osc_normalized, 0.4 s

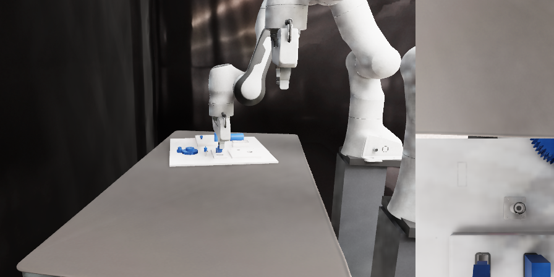R 512 -170 53, -1 0 -100, 24 -97 -1, 9. L 331 255 315, 1 -2 -100, 3 -100 2, 78. Camera 381 1052 374, 14 -96 -23, -99 -15 0

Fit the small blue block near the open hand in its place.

[-0.005, -0.001, -0.040, 0.000, 0.000, 0.000, 0.90, 0.000, 0.000, 0.000, 0.000, 0.000, 0.000, -1.00]
